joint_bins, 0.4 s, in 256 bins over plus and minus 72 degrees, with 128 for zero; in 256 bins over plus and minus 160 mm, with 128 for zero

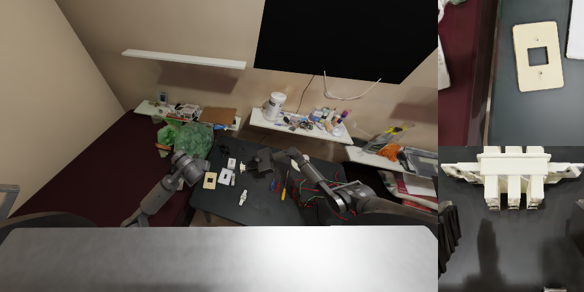R joints 123 -68 -99 -41 64 70 -91, 585 -215 50, 8 70 -71, 99 -11 1, 58. L joints 67 109 -55 -86 22 102 -34, 483 119 229, 40 -9 -91, -22 -97 0, 96. Torso joints 171. Base. Camera 62 1 953, 62 0 -79, 0 -100 0

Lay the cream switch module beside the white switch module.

132 123 128 142 127 121 121 137 128 128 128 128 128 128 128 255 128 128 128 128
